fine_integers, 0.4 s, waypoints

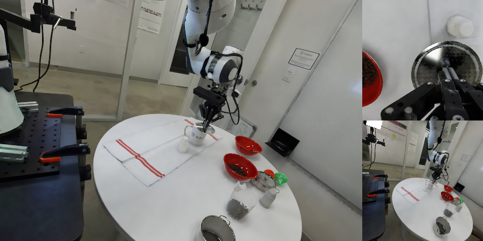R 703 7 159, 2 1 -100, -30 95 0, 2. Camera 157 -518 494, 55 72 -42, 83 -47 28
70263,722,15938,-4781,30842,77,216

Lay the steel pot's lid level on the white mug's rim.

75202,8769,13886,-4192,31141,31,0
